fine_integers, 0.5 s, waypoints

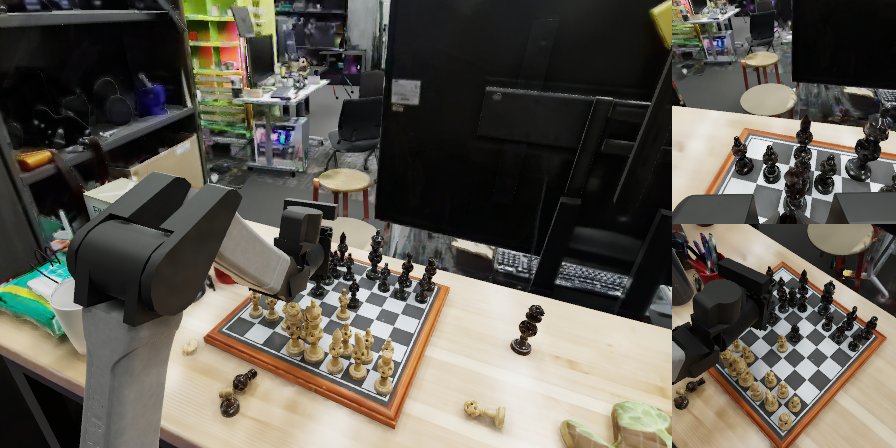R 533 30 97, 93 19 -33, 20 -98 -1, 12. Camera -73 -256 566, 81 33 -49, 39 -92 3
53326,2989,9702,-24518,-2330,-17451,1213

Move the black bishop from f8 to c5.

53359,3136,9653,-24529,-2334,-17504,745
